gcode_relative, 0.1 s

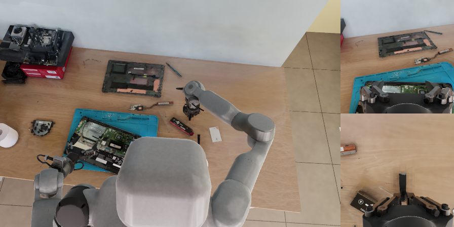R 530 -139 33, 0 1 -100, 1 -100 -1, 11. L 304 343 224, 80 -18 -57, -24 -97 -3, 89. Camera -32 -49 1344, 40 2 -92, 6 -100 1

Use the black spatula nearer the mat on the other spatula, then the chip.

T1 G91 G1 X-0.3 Y-1.3 Z-3.9 A-0.2 B0.0 C0.1 S9.3
